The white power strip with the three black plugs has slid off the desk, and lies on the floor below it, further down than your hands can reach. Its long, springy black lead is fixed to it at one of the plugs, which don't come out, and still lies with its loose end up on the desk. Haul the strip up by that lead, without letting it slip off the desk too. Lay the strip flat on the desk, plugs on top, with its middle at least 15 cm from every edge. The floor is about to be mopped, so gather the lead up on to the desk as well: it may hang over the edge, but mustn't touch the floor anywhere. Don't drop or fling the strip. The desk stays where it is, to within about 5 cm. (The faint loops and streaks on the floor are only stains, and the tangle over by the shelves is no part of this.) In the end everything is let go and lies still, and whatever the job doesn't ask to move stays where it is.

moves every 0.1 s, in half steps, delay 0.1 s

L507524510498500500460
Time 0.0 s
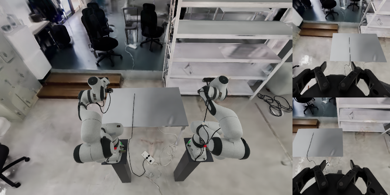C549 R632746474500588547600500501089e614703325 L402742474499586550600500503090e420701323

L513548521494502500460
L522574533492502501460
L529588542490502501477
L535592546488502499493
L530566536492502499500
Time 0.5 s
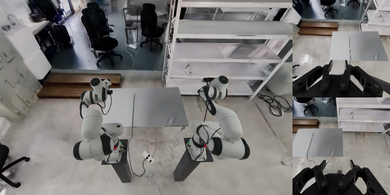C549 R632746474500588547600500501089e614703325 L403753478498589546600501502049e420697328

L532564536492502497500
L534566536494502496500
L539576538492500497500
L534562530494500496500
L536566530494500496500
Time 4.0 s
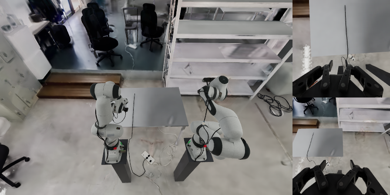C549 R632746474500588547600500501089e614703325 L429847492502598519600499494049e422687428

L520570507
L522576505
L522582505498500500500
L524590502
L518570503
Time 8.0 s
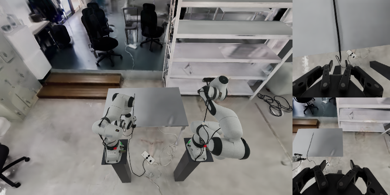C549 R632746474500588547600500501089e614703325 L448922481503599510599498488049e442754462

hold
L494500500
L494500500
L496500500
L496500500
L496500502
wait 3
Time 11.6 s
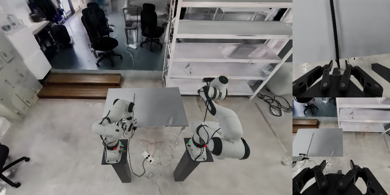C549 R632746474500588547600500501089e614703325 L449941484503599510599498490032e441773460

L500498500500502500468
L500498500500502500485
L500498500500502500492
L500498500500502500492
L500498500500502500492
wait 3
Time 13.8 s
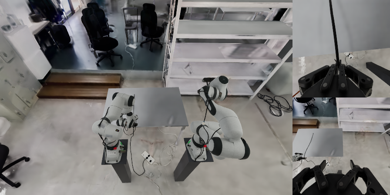C549 R632746474500588547600500501089e614703325 L455914483506599510600495493008e444747460

L550330441498470500493
L535366452498476502493
L535366450496476502493
L537364447496472502493
L548352445496468500493
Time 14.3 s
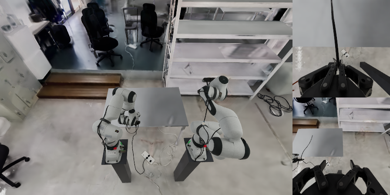C549 R632746474500588547600500501089e614703325 L465892475507599509600493504008e448724453

L558338438498468498493
L543370451500476500493
L541368449500474498493
L541366447502472496493
L550354443504468494493
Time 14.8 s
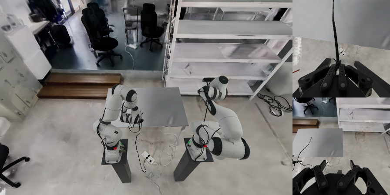C549 R632746474500588547600500501089e614703325 L476871467508599509598491517008e450704438

L558340438503468492493
L543372451504476494493
L545366449503476492493
L543362451503474490493
L547348449503470488493
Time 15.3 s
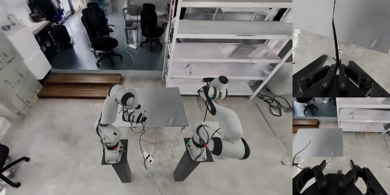C549 R632746474500588547600500501089e614703325 L485851459511599511595487528008e447688417

L555332446503470486493
L543364451501476486493e372432388
L541356447499476484493e336442407
L533342456499476484493
L533326460501478482493
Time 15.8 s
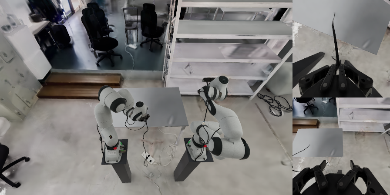C549 R632746474500588547600500501089e614703325 L493829453513598514591483539008e432677398

L528362468501484484493
L522356470503488482493
L516352473503490484493
L515352479505492484493
L513352485509492483493
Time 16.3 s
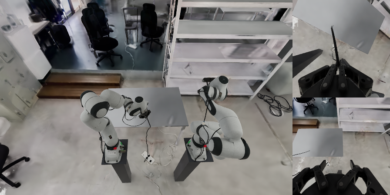C549 R632746474500588547600500501089e614703325 L496806449518597515587478543008e408675384

L512366493511492481493
L510380497511492483493
L508392501509492483493
L510398503509494485493
L515384509509494483493
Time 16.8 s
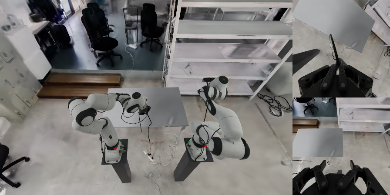C549 R632746474500588547600500501089e614703325 L497789448524595519585470543008e392678374

L519368513511492483493
L525334520515492479493
L525356518513492481493
L525338518515492479493
L527326518515492477493
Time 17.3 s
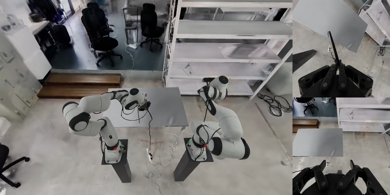C549 R632746474500588547600500501089e614703325 L498772451529593524583463541008e384682369

L525354514511494481493
L529338516513494479493e474522468
L533324514513494477493e478520469
L529352510511494479493
L532338504509496477493
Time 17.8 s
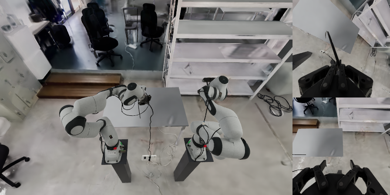C549 R632746474500588547600500501089e614703325 L501751455534588532580455539008e380685365

L534324494508498473493
L531352490504500476493
L533336482506502474493
L530324468508504471493
L528352466506504474493
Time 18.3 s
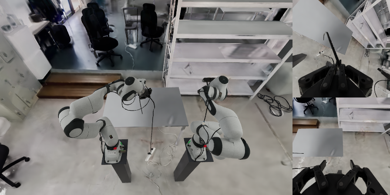C549 R632746474500588547600500501089e614703325 L503732456540583538577447535008e378687362

L527336456508508469493
L524326444508510467493
L523356448506510472493e473524484
L520342439508512469493e471526482
L515328449510512467493
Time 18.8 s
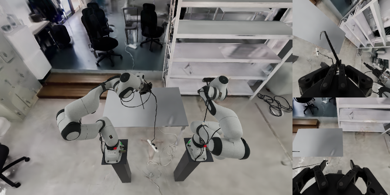C549 R632746474500588547600500501089e614703325 L505711452550576542572437529008e375690360

L511356461506508472493
L506338468508506469493
L506374474504506476493
L510402473503506480493
L510430475499506484493
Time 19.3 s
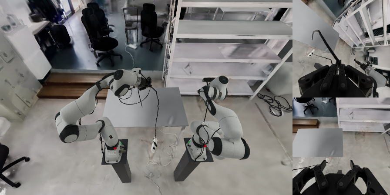C549 R632746474500588547600500501089e614703325 L504694449557568546566429524008e372692358

L512444475499506486493
L513448477497506486493
L513448477497506486493
L511452481499506486492
L507466488499504490493
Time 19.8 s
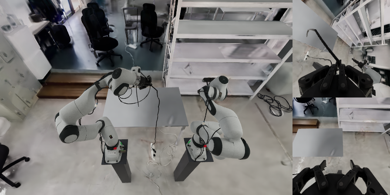C549 R632746474500588547600500501089e614703325 L505689447560566545564426523008e372693358

L505482492500502494492
L504496496
L504502500
L504504502
L502504502
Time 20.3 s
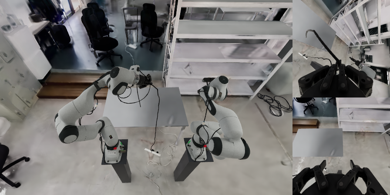C549 R632746474500588547600500501089e614703325 L506686446562565544562425522008e372693358

L502504504
L502504504
L502504504
L502504504
L502504504
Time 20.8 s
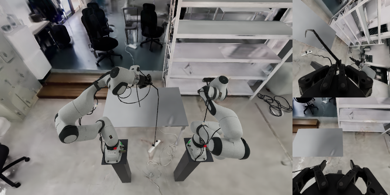C549 R632746474500588547600500501089e614703325 L506686446562565544562425522008e372693358

L502504502
L504502502
hold
hold
hold
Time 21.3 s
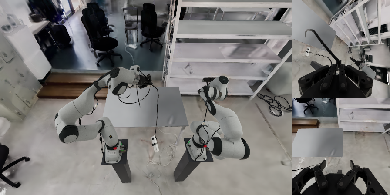C549 R632746474500588547600500501089e614703325 L506687446563564544562425522008e372693358

hold
hold
hold
hold
hold
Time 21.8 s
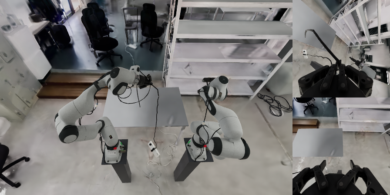C549 R632746474500588547600500501089e614703325 L506687446563564544562425522008e372693358

hold
hold
hold
hold
hold
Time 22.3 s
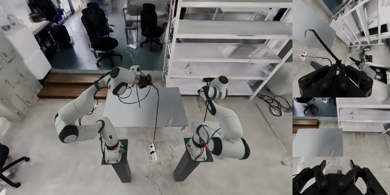C549 R632746474500588547600500501089e614703325 L506687446563564544562425523008e372693358

hold
hold
hold
hold
hold
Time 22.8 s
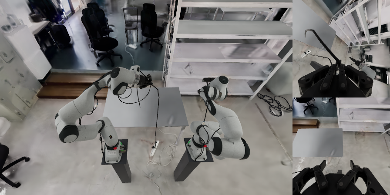C549 R632746474500588547600500501089e614703325 L506687446563564544562425523008e372693358

hold
hold
hold
hold
hold
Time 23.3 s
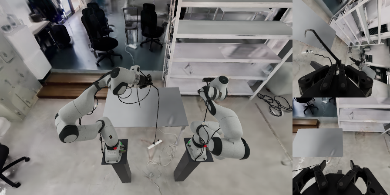C549 R632746474500588547600500501089e614703325 L506687446563564544562425523008e372693358

hold
hold
hold
hold
hold
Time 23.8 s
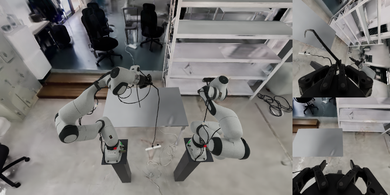C549 R632746474500588547600500501089e614703325 L506687446563564544562424522008e372693358

hold
hold
hold
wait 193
L494466496503498488492
L490432495506494476492
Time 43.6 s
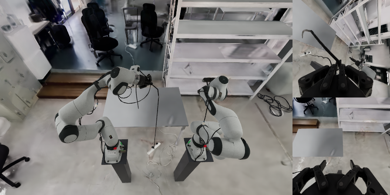C549 R632746474500588547600500501089e614703325 L506686447563564544561424522008e372693358

L485386491508490465492
L479356485507490461492
L477334481507490459492
L479326483505492460492e515500477
L485324487504492462492e525490482
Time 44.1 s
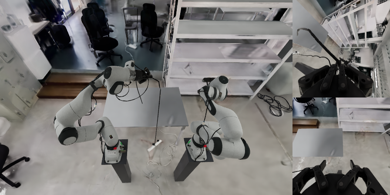C549 R632746474500588547600500501089e614703325 L504662445573545552540411520008e371695355

L489328493502492464492
L496328498502492464492
L504326502500494464492
L509326517500494466492
L512326531498492468492
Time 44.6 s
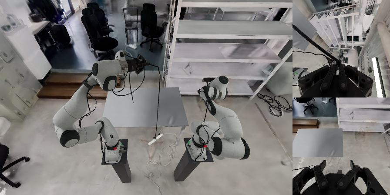C549 R632746474500588547600500501089e614703325 L499631442579524557517403518008e375693353

L511326547498488468492e588438524
L510326559498484468492e600434526
L507326570498482470492
L505328576498480470492
L501368584498480472492
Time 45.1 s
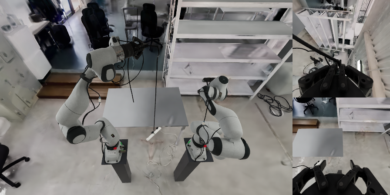C549 R632746474500588547600500501089e614703325 L496602448576508565495402518008e385687354

L500408590498480472492
L495452601501478478492
L489480605503476484492
L481494609505474488492
L477502610507472491492
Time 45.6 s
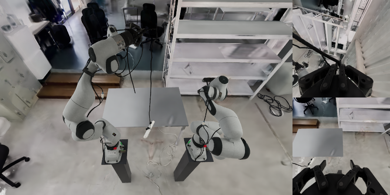C549 R632746474500588547600500501089e614703325 L492590463567496574478404515008e396682357

L484506589506478496492
L484506591504478498492
L480504594504476500492
L482502591504478500492
L480502599504476500492
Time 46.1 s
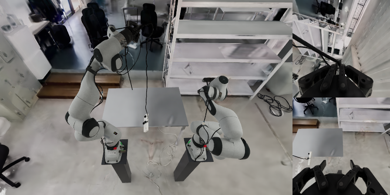C549 R632746474500588547600500501089e614703325 L486591477556492582473404509008e402680357

L479500604502476502492e554480535
L481498601502478502492
L479494606500478502492
L477488610500478500492
L479484606502480500492
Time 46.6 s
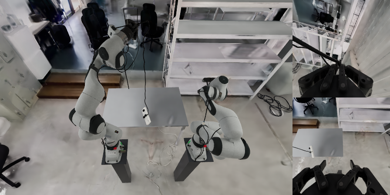C549 R632746474500588547600500501089e614703325 L481593492545492589473404505008e409678361

L477482610502478500492
L477484614502480502492
L479484604502482502492
L477484608502482502492
L475484610502480500492
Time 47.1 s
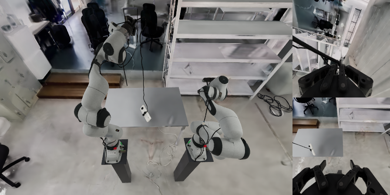C549 R632746474500588547600500501089e614703325 L476593508535492593473404502008e415675369

L480484595502484500492
L478482600502484500492
L475480604504484502492
L473480608502484502492
L471480610502484502492
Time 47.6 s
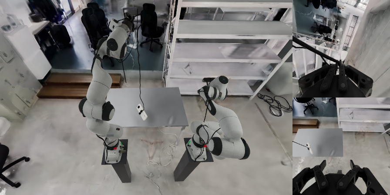C549 R632746474500588547600500501089e614703325 L472593522526492596472404500008e420674379

L480482588502488500492
L481484581502488500492
L483486571500490502492
L484486563500490502492
L484488559500490502492
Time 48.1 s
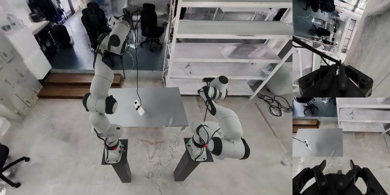C549 R632746474500588547600500501089e614703325 L469591533521491597472404497008e422674389

L484492555500490502492
L483494553498492502492
L485496549498492502492
L487496541498492502492
L489496539498492502492
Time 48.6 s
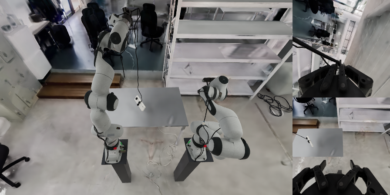C549 R632746474500588547600500501089e614703325 L468590538519491598472404496008e423674395

L489496539498492502492
L487496541498492502492
L485496541498492502492
L486498537500494502492
L488500531500494500492
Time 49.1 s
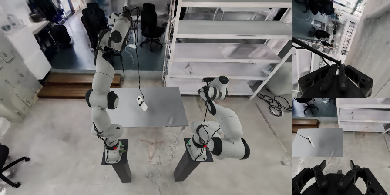C549 R632746474500588547600500501089e614703325 L467589541518491598472404496008e423675398

L490500527
L492500525
L491500523
L491500521
L495500516
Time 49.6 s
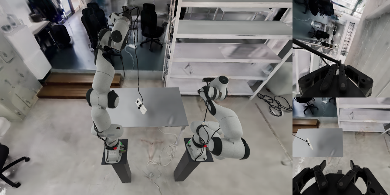C549 R632746474500588547600500501089e614703325 L466590543516491598473404495008e423675400

L497500508
hold
hold
L502500496
L502502496
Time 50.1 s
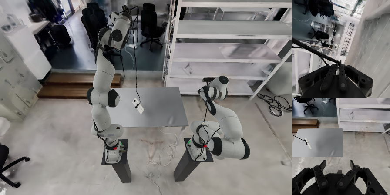C549 R632746474500588547600500501089e614703325 L466589545515491598473404495008e423676402

L502502496
L500504498
L500504498
L500504498
L500504498
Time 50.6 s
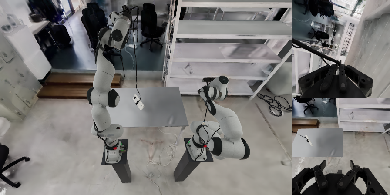C549 R632746474500588547600500501089e614703325 L466589544515491598473404495008e423676402

L500504498
L500502498
L500504498
L500504498
L500502498
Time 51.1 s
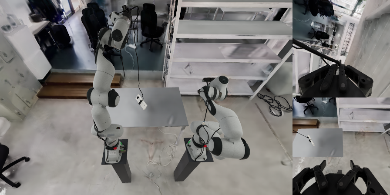C549 R632746474500588547600500501089e614703325 L466589544515491598473404495008e423676402

L500502498
L500502498
L500502498
hold
hold
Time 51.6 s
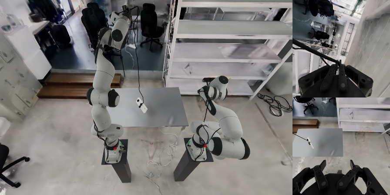C549 R632746474500588547600500501089e614703325 L466589545515491598473404495008e423676402

hold
hold
hold
hold
hold
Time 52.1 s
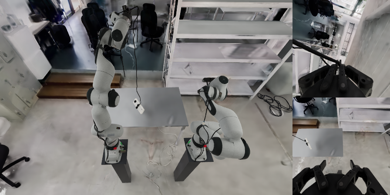C549 R632746474500588547600500501089e614703325 L466589545515491598473404495008e423676402

hold
hold
hold
hold
hold
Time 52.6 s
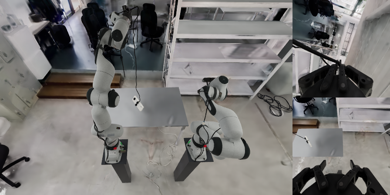C549 R632746474500588547600500501089e614703325 L466589544515491598473404495008e423676402

hold
hold
hold
hold
hold
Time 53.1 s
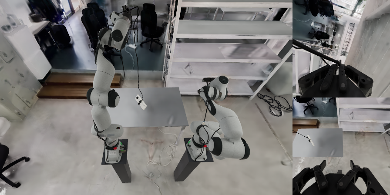C549 R632746474500588547600500501089e614703325 L466590544515491598473404496008e423676402

hold
hold
hold
hold
hold
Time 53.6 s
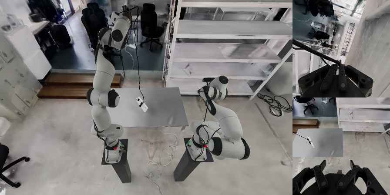C549 R632746474500588547600500501089e614703325 L466590544515491598473404496008e423676402

hold
hold
hold
hold
hold
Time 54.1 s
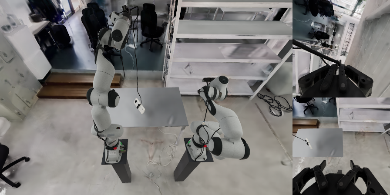C549 R632746474500588547600500501089e614703325 L466589544515491598473404495008e423676402

hold
hold
hold
hold
hold
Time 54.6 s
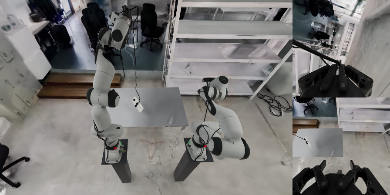C549 R632746474500588547600500501089e614703325 L466589544515491598473404495008e423676402

hold
hold
hold
hold
hold
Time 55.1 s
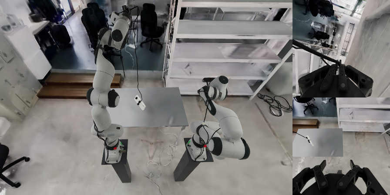C549 R632746474500588547600500501089e614703325 L466589544515491598473404495008e423676402

hold
hold
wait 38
L500524500
L502546500
L506574502500502500492
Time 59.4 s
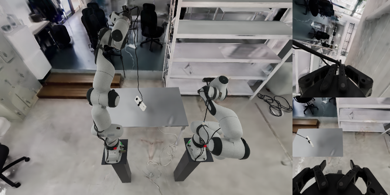C549 R632746474500588547600500501089e614703325 L466591545516491598472404496008e423676401

L508594499
L504594494
L511594491500502504492
L520592493502502506492
L522578493502502506492
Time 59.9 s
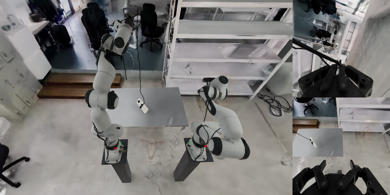C549 R632746474500588547600500501089e614703325 L471606548519492598471404498008e423675397

L540562499503506508492
L559546506505510512492
L563530508505510512492
L577516517507512516492
L588506526509514517492
